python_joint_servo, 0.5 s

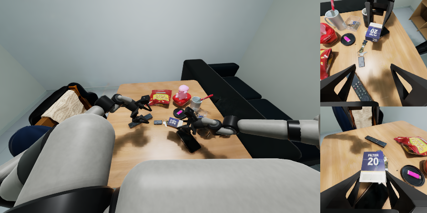R joints -39 65 -76 -114 36 -4 -14, 405 -54 122, 31 79 -53, 93 -36 1, 57. L joints 0 58 -5 -127 9 15 -79, 439 126 161, -8 -72 -68, -99 12 0, 88. Torso joints 629. Base. Camera 67 60 615, 70 0 -71, -1 -100 -1
right.servo_j([-0.684, 1.138, -1.329, -1.983, 0.623, -0.078, -0.249])
right.gripper.move(0.057)
left.servo_j([-0.009, 1.005, -0.092, -2.209, 0.165, 0.266, -1.382])
left.gripper.move(0.088)
torso.move(0.629)
base.move(0.000, 0.000, 0.000)

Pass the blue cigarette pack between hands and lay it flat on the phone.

right.servo_j([-0.486, 1.331, -1.406, -2.044, 0.621, -0.258, 0.127])
right.gripper.move(0.017)
left.servo_j([-0.006, 1.051, -0.058, -2.202, 0.210, 0.238, -1.386])
left.gripper.move(0.090)
